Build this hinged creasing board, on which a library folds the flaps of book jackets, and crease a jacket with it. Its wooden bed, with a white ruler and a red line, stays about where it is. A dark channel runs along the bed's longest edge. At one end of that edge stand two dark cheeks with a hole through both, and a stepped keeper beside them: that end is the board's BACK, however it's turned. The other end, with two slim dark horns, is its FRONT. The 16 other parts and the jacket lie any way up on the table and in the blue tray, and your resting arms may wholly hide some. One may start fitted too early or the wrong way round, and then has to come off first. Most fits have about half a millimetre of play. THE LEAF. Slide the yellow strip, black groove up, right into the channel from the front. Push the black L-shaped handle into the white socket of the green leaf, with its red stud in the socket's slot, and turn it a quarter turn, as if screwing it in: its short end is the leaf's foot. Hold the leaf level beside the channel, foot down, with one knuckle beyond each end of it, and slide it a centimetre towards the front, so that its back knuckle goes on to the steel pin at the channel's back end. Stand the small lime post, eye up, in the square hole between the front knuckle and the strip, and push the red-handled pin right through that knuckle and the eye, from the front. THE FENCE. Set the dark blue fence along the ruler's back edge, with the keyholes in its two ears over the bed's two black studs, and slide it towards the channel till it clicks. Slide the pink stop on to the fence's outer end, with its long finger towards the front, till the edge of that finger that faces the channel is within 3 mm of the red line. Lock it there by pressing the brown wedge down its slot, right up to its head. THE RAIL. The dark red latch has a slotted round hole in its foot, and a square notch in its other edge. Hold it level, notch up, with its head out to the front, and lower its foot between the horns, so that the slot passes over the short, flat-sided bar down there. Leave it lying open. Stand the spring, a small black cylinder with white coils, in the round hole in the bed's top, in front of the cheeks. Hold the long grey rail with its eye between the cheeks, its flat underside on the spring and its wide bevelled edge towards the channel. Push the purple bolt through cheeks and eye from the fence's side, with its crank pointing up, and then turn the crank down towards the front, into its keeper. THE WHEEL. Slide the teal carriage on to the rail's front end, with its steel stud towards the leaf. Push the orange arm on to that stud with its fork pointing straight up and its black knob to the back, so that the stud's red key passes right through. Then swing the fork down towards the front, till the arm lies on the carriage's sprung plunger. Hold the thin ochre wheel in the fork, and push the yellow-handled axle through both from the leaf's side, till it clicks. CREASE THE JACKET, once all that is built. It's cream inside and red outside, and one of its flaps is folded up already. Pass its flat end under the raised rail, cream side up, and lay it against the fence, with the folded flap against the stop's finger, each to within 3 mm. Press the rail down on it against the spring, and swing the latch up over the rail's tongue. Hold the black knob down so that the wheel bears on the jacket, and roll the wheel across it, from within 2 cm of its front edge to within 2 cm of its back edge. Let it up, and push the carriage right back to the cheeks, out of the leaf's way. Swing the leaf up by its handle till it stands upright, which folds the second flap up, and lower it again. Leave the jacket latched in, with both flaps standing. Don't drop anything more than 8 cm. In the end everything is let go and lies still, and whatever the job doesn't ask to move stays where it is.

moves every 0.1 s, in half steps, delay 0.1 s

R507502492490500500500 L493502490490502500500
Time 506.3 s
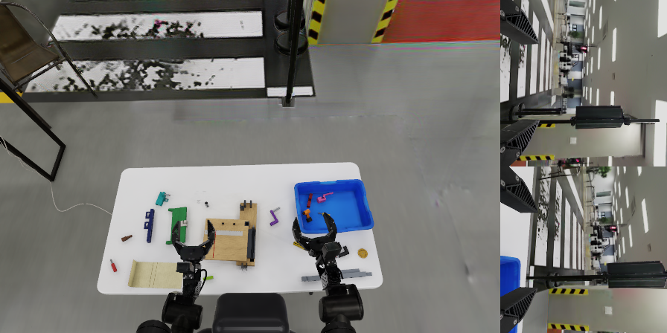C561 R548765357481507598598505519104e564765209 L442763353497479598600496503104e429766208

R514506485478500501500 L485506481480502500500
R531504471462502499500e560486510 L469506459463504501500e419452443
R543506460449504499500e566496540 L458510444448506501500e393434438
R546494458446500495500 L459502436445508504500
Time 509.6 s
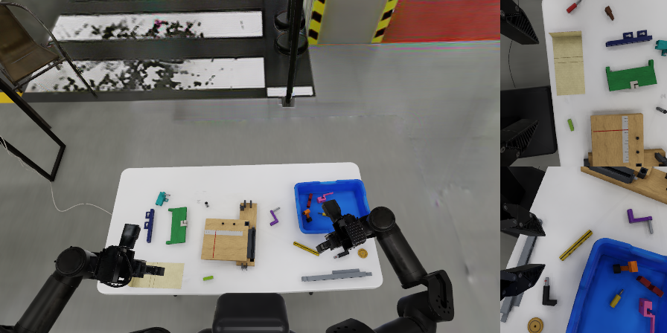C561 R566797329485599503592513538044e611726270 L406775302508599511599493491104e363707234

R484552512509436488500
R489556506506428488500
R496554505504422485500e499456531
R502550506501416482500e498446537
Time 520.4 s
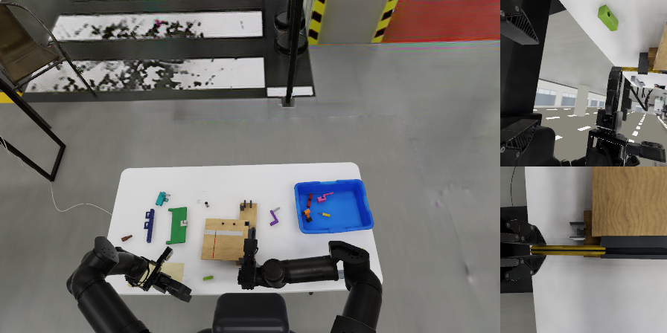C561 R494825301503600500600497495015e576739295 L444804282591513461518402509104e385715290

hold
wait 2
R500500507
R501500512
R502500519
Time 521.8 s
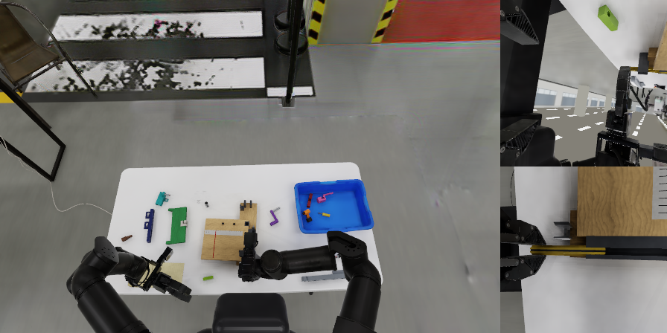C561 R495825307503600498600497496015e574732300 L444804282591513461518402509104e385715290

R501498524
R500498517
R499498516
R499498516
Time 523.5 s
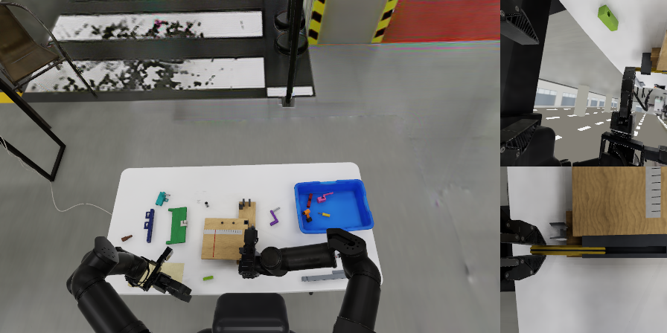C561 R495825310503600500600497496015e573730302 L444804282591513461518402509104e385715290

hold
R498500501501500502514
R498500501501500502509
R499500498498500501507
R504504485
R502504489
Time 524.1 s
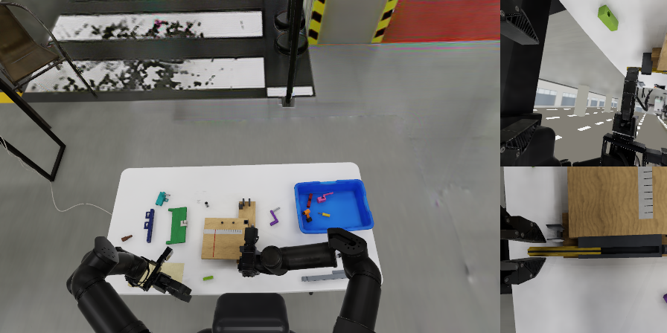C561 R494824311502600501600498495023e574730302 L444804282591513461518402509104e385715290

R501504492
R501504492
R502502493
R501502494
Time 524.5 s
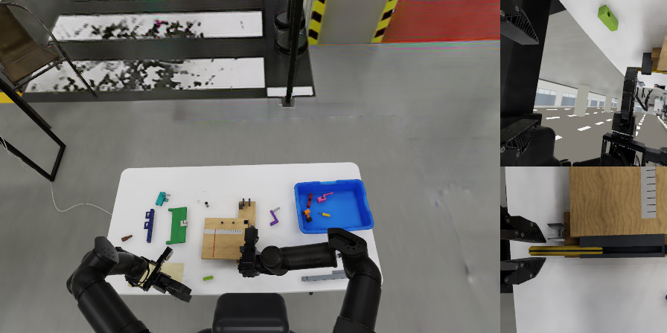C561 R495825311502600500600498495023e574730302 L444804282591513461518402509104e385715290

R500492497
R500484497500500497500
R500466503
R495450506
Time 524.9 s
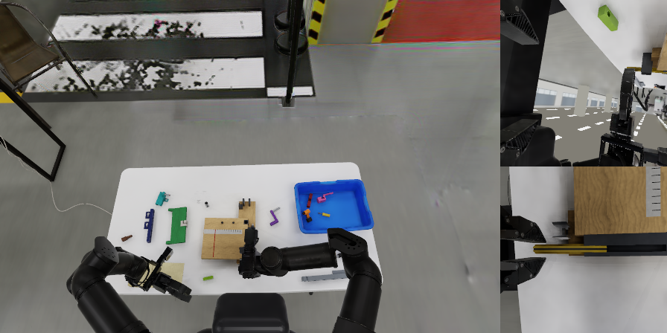C561 R495823309504600499600496496023e574730302 L444804282591513461518402509104e385715290

R494462509e502470513
R496484508e500478510
R502496506
hold
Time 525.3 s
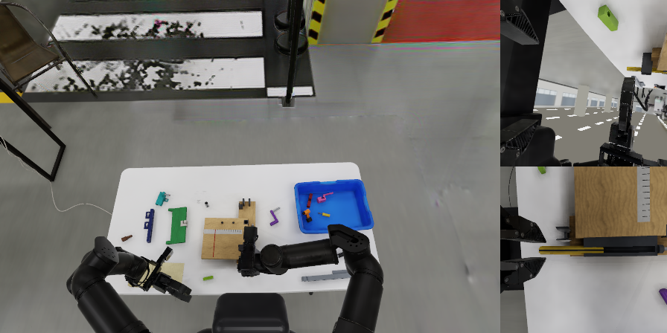C561 R495818310503600500600497496023e574726303 L444804282591513461518402509104e385715290

hold
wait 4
R500504493499498508477
R500506487499498516477
R507516470506498528484
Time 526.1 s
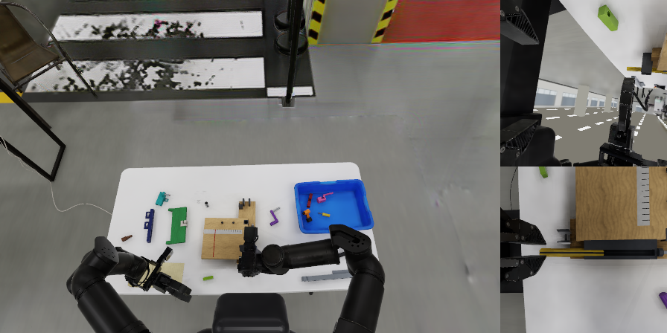C561 R494818310499600500600501496008e577726302 L444804282591513461518402509104e385715290

R505522454509498538500
R513532448507500530500
R510534460512502519500
R505528474506502508500
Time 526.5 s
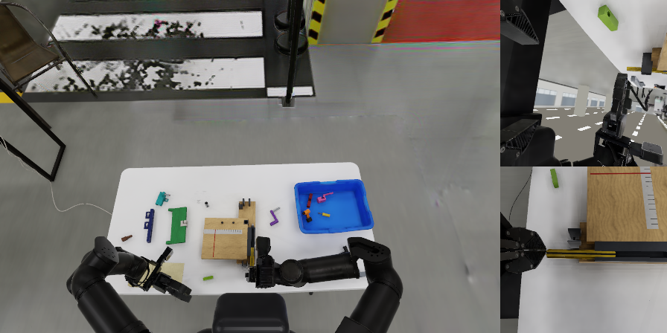C561 R494822304477597509597524498000e589728294 L444804282591513461518402509104e385715290

R505522484
R501508502
hold
hold
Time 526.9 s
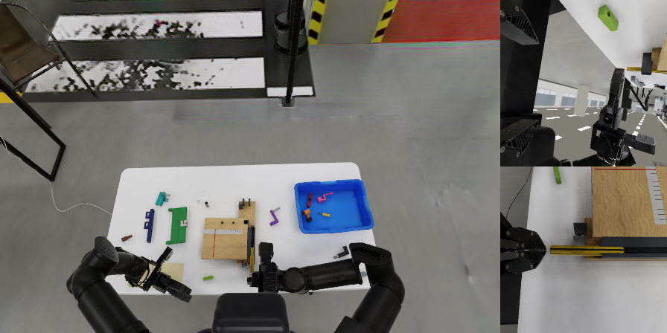C561 R495825302475596511597525498000e591730292 L444804282591513461518402509104e385715290

hold
R499502506
R500504513
R499500518
R499498521
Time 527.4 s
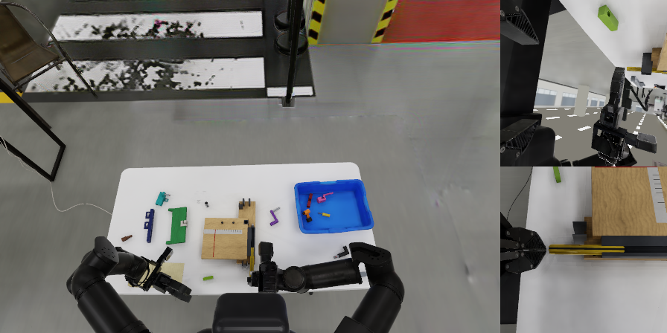C561 R495826303475596510597525498000e591730292 L444804282591513461518402509104e385715290

R499496521
R499496521
R499496521
R499498516
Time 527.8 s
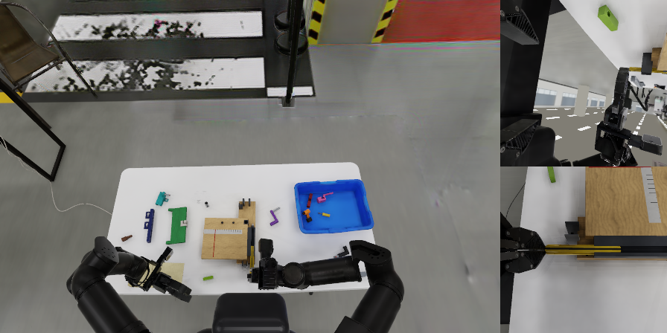C561 R495825306475596510597525498000e590729293 L444804282591513461518402509104e385715290

R500498510
R498498504
R498496504
R498496504
hold
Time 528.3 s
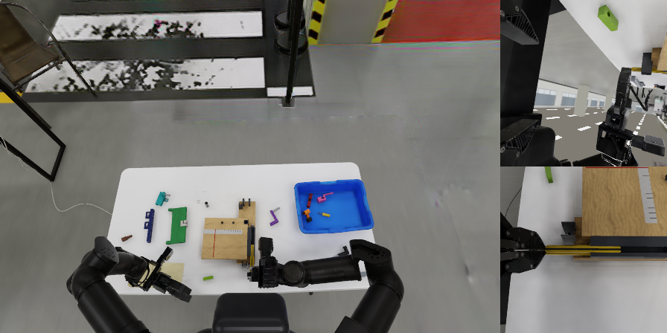C561 R495825307475596510597525498000e590729293 L444804282591513461518402509104e385715290

hold
hold
R500500507
R500500513
R501500522
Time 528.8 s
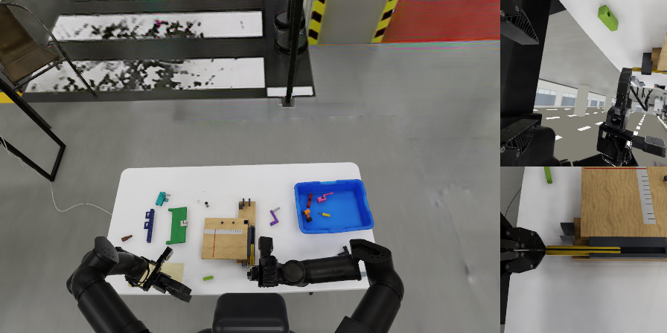C561 R495825308475596510597525498000e590729293 L444804282591513461518402509104e385715290

R500500523
R502500519
R501500514
R501500514
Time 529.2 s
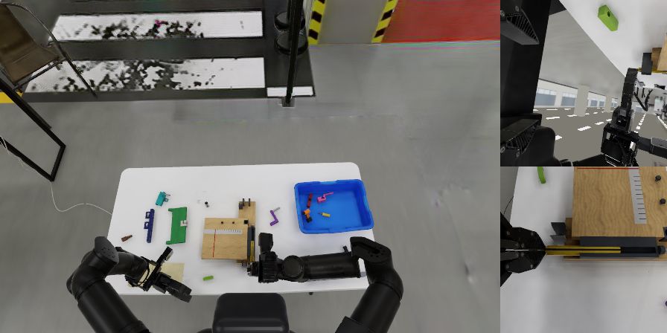C561 R495825311475596510597525498000e589728294 L444804282591513461518402509104e385715290

R500500517
R500500517
R500500517
R498498511
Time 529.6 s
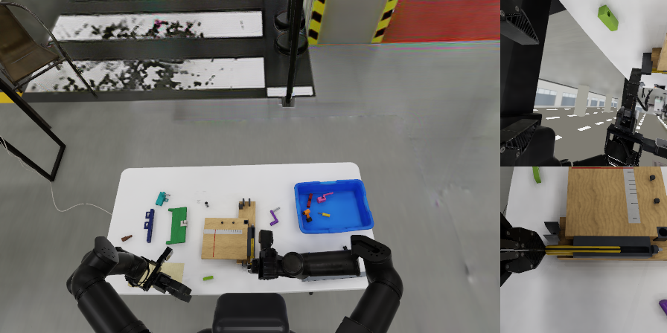C561 R495825314475596510597525498000e589727295 L444804282591513461518402509104e385715290

R499498506
hold
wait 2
R500502507
R500500513
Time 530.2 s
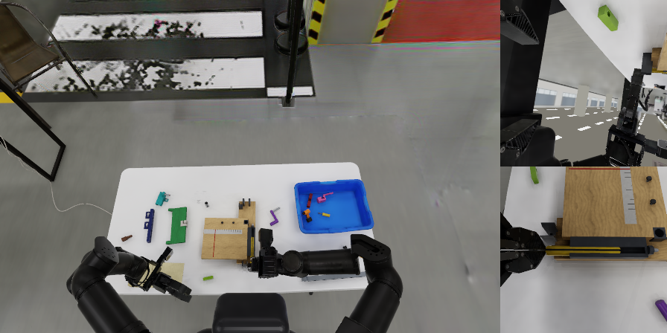C561 R495825315475596510597525498000e588727295 L444804282591513461518402509104e385715290

R500500523
R501500527
R502500529
R501498524
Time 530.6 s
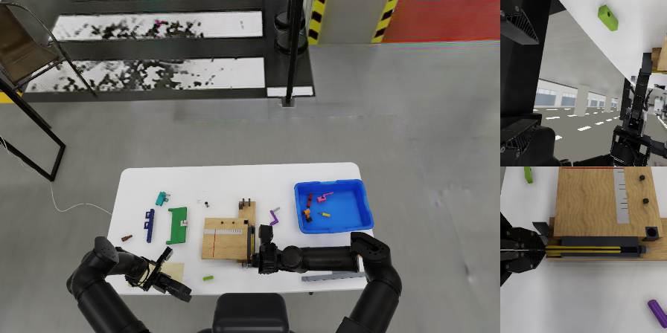C561 R495825319475596510597525498000e588726296 L444804282591513461518402509104e385715290

R500498520
R499500516
R499500516
R499500516
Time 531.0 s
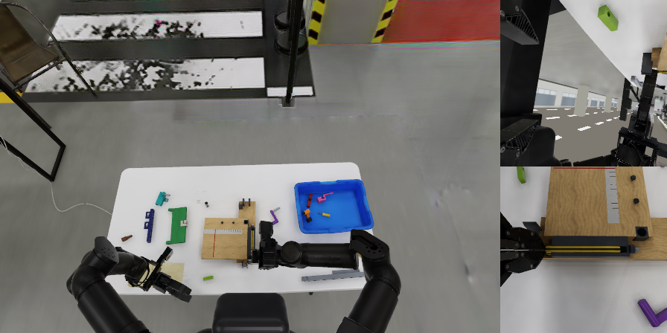C561 R496825323475596510597525498000e587725297 L444804282591513461518402509104e385715290

R501500514
R500500510
R499500506
hold
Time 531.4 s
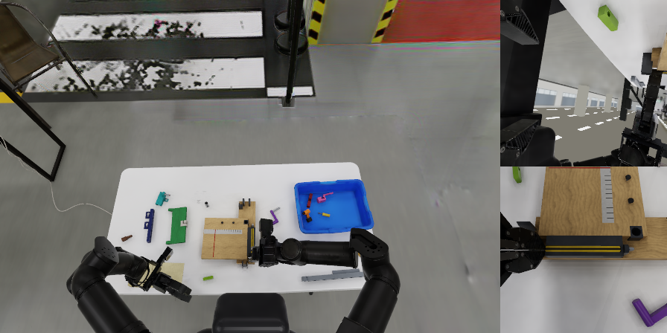C561 R496825325475596510597525498000e586725298 L444804282591513461518402509104e385715290

hold
hold
R501496494
R502492489
R509476488
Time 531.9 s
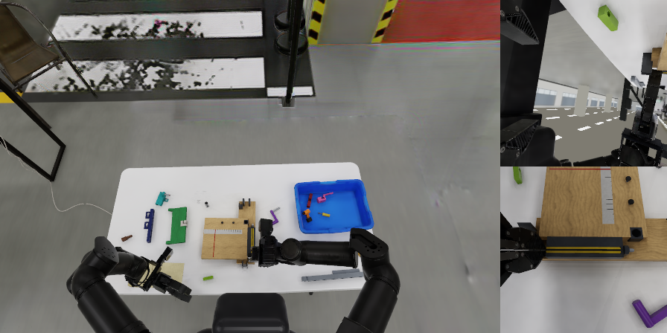C561 R495824324475596510597526498000e587725298 L444804282591513461518402509104e385715290

R512464493
R512456499
R510456497
R510464497
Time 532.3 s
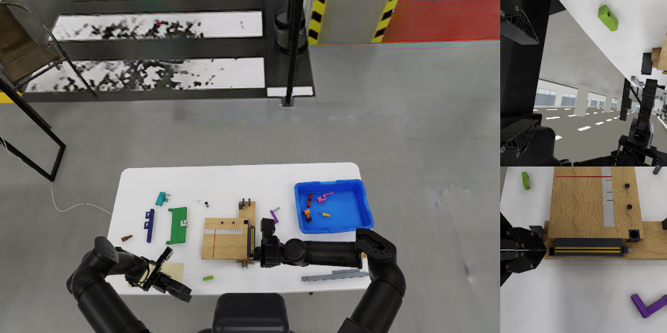C561 R497818323475596510597525498000e590722297 L444804282591513461518402509104e385715290

R509472498
R506486498
R503496500
hold
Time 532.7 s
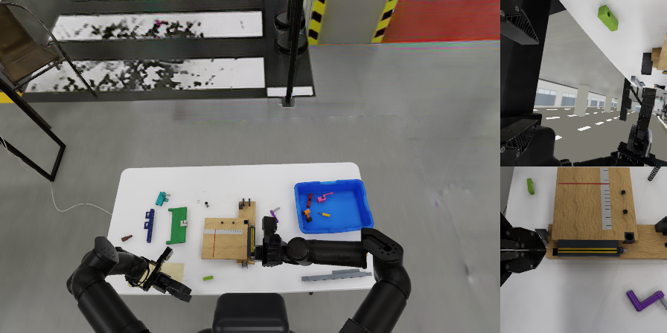C561 R498813323475596510597526498000e592720296 L444804282591513461518402509104e385715290

hold
L494502515503498508488
L486504528506494515488
L470506560513488530490
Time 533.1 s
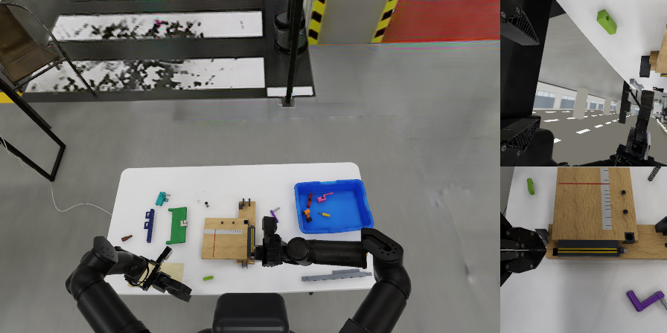C561 R498813323475596510597526498000e592720296 L443804284591517462522403508100e384713289

L460508580520484543495
L455504597522482546500
L457502595522480546500
L457504595523480547500
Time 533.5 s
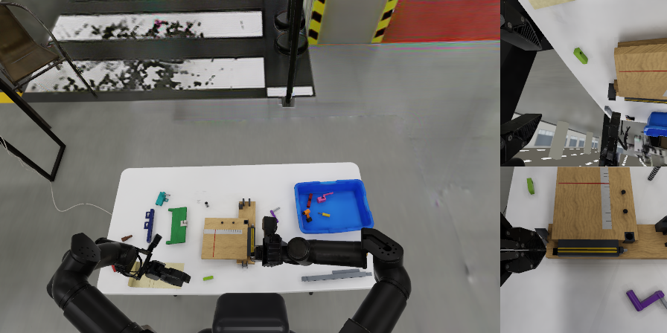C561 R498813323475596510597526498000e592720296 L435808299584549476550414501093e379701286

L456502594522482546500
L457502595522482546500
L457502593522482546500
L459502591522482546500
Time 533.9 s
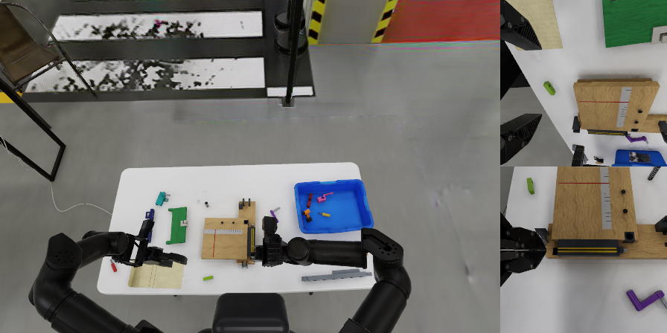C561 R499813323475596510597526498000e592720296 L425811318563578497578437498093e376691281

L457504593523482547500e496480488
L459506591523482547500e502488499
L463504593522482546500
L474510575517488535500
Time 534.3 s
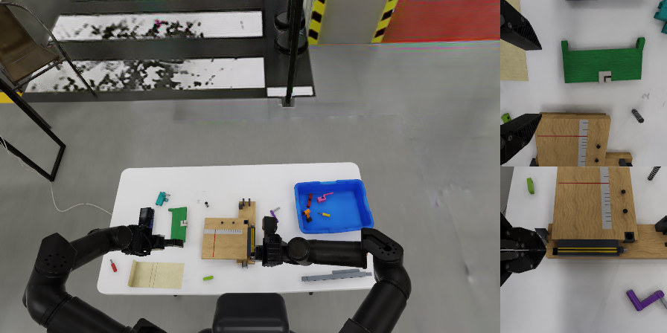C561 R499813323475596510597526498000e592720296 L414813337530594518595469503093e375687280

L485518556512492526500
L493524528505494514500
L504520512
L502512503
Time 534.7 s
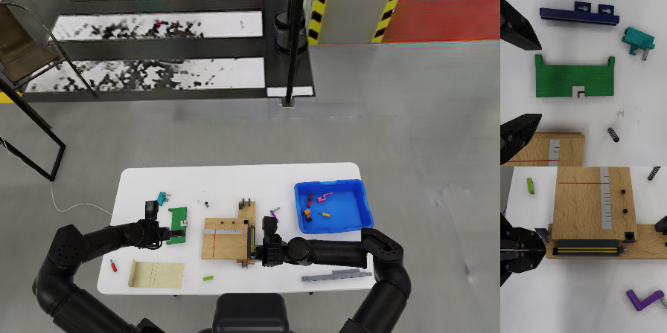C561 R499813323475596510597526498000e592720296 L411817347513596526599484507093e379687285

L501502502
hold
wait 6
L503524508
L505542514
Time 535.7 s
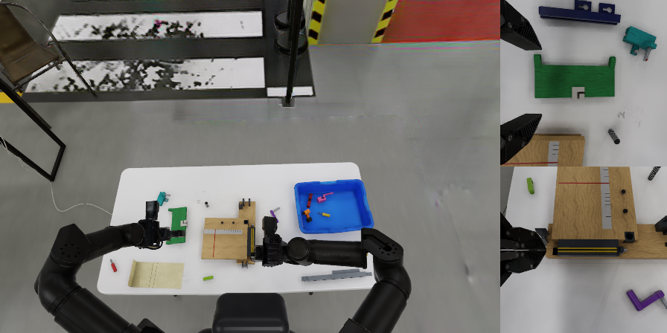C561 R499813323475596510597526498000e592720296 L411818348514596526599484507093e380689287

L503548508500500500500
L502540506
L501524502
L502520503
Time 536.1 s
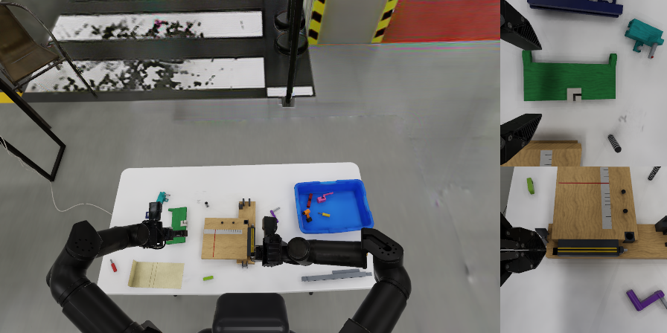C561 R499813323475596510597526498000e592720296 L412825350514595527598484507093e383693291

L502520503
L502520503
L502518503
L502516503
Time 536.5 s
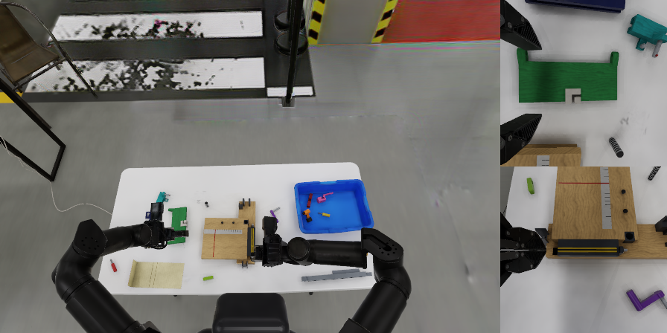C561 R499813323475596510597526498000e592720296 L412829351514595527598484507093e385695293

L503516500
L504516502
L501512502
L500506500
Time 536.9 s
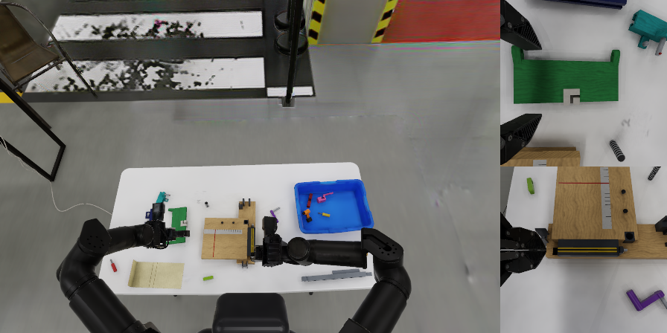C561 R499813323475596510597526498000e592720296 L413831351514595527598484507093e386697294

hold
hold
hold
L502502499502502499460
L500502500502500499460
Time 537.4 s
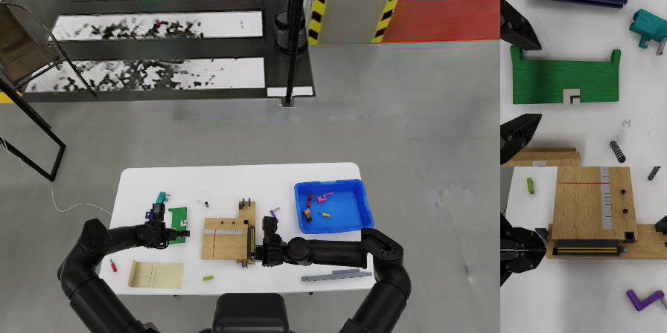C561 R499813323475596510597526498000e592720296 L413832352514595527598484506090e386698294

L499502498500500500460
L499500498500500500460
L500500497500500500460
L499500498500500500460
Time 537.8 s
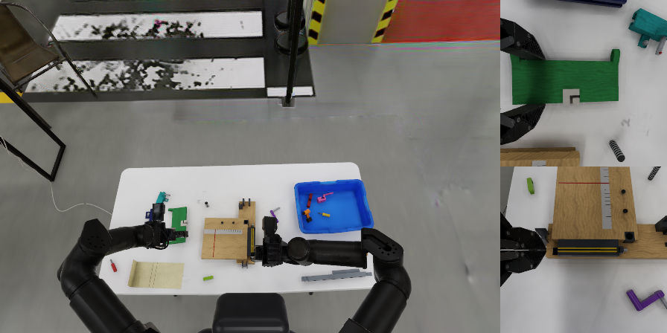C561 R499813323475596510597526498000e592720296 L413832352514595527598483506067e386698294

L500500500500500500460
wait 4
R524500502497508500540
R547498502494514502540
R590498510490528503535
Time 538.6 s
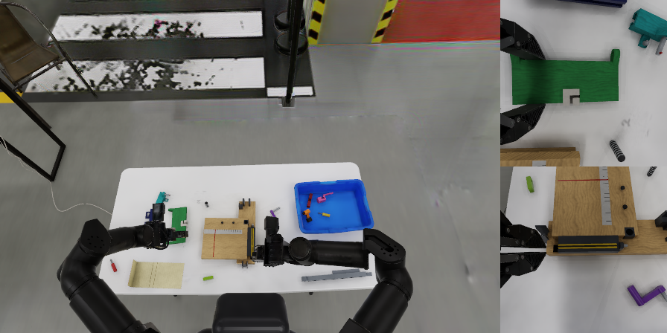C561 R502813323475596510597525494015e595719293 L413832352514595527598483506067e386698294

R620496512487540502517
R638498516487546502506
R635496513485544504500e568486414
R636498514485544504500e556486415
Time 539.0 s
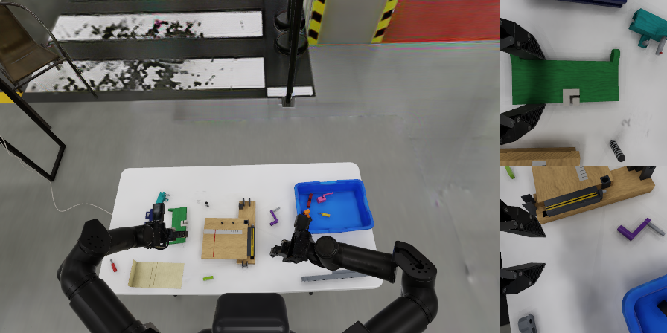C561 R526813324475597507591525466041e608715281 L413832352514595527598483506067e386698294

R639498518487546502500
R639498515486546501500
R640498516486544501500
R640498519487544502500
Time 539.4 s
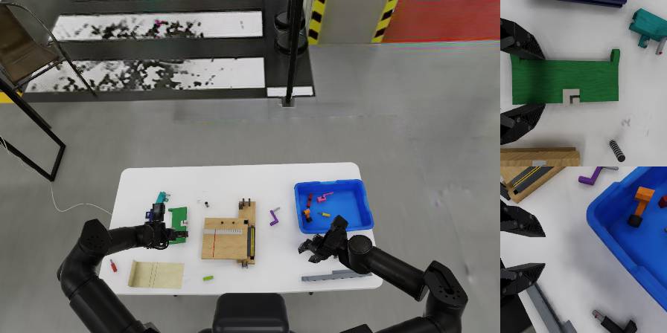C561 R553813326475597503575521437041e617711266 L413832352514595527598483506067e386698294

R641496521487546502500
R644496521488546501500
R644496521487544500500
R620504517488538501500
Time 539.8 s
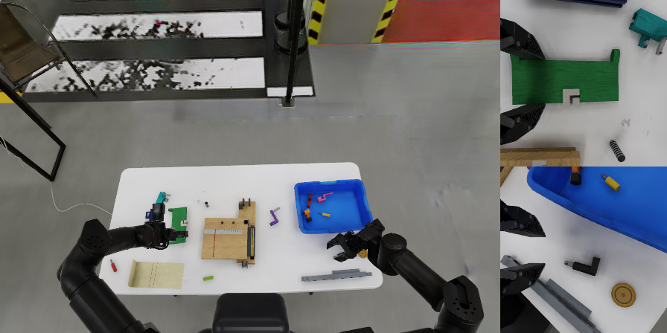C561 R581813329474596501550514415041e620708259 L413832352514595527598483506067e386698294

R594512514491532502500
R551520504494520502500
R528524501497514502500e495532494
R507516500
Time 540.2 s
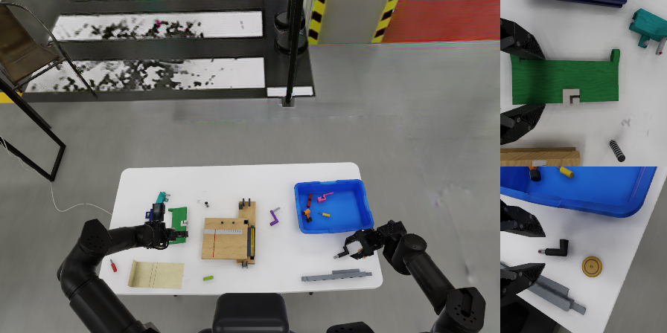C561 R597814331474597500535510407041e620712256 L413832352514595527598483506067e386698294

R493506500
hold
hold
hold
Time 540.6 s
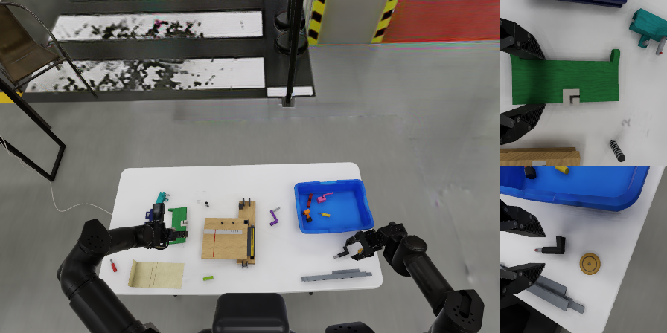C561 R597816331473596500534510406041e620715256 L413832352514595527598483506067e386698294

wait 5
R493524500
R489542498
R488548494
R492540493
R496524495
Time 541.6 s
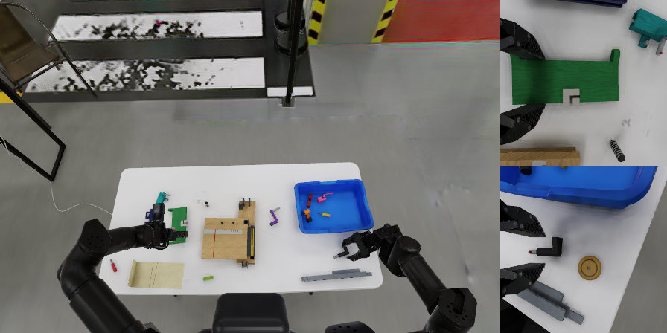C561 R594822331473596501534511407041e618718257 L413832352514595527598483506067e386698294

R496520495
R498520497e492524496
R494520495e492528493
R496516498
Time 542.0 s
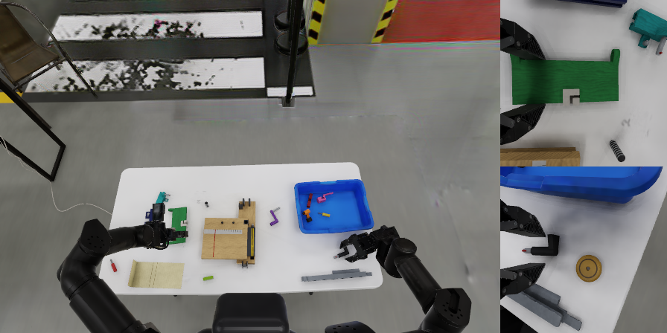C561 R593827331473596501534510407041e617721258 L413832352514595527598483506067e386698294

R499514498
R497514500
R494514499
R498510497
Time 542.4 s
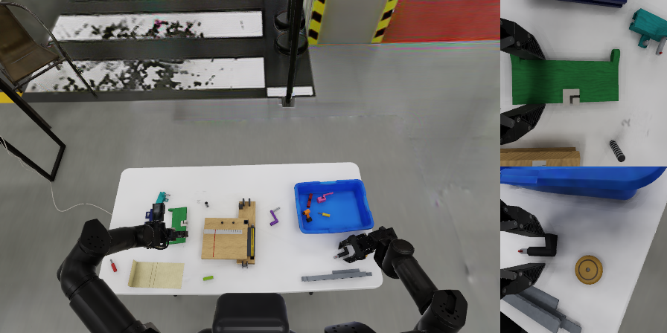C561 R593829331473596501534510406041e616724258 L413832352514595527598483506067e386698294

R499506496e496514495
R502504496e496512495
hold
hold
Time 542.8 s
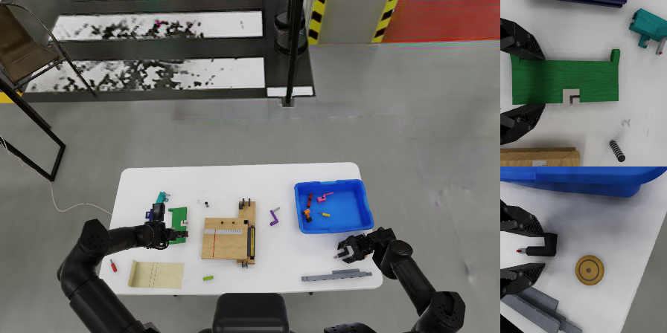C561 R592830331473596501534510406041e616726257 L413832352514595527598483506067e386698294

hold
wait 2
R501500502499500498460
R500500500499500498460
R500498503500500500468
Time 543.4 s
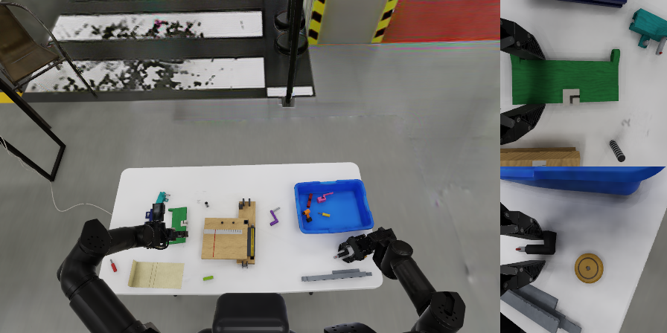C561 R593831330474596500534509406024e616726257 L413832352514595527598483506067e386698294

R498498501500500500485
R501500502500500500485
R500500500500500500485
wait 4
R500488500 L500488500
R500476500 L500476500
R494462499509496496490 L519452495501510502490
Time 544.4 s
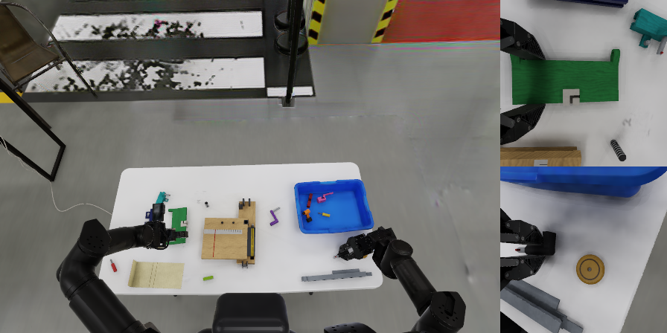C561 R592829331473596500534509406015e616725257 L413831351514595527598483507067e385697293

R488454497516492491490 L538434487502518503490
R470462487530484483490 L577428472504532505490
R458474484543476477490 L600430459506544508490
R447484470544470479490 L618432451506550508490
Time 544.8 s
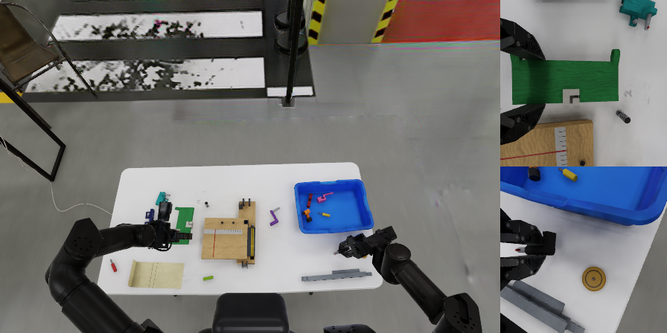C561 R590820333483597517542523412015e621715251 L423820346515596525599487490067e384688292

R446490465543470480490 L617432449503552508490
R450492467544470482490 L617432449503552508490
R447492467544470485490 L618430453506552508490e539454518
R453494465543468487490 L618432451506552508490e547456522
